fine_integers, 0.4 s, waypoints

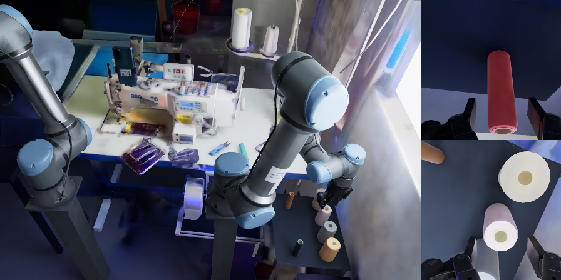R 42 -736 125, 1 0 -100, 34 -94 0, 54. L 196 682 214, -58 -10 -81, 17 -98 0, 55. Camera -722 -267 1242, 70 1 -71, 4 -100 2
4225,-73574,12501,-30921,-5477,-135,5433,19649,68164,21368,29255,2563,-9525,5471

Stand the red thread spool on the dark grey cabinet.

4234,-73598,12529,-30918,-5475,-132,5375,19528,68113,21087,29252,2560,-9526,1441
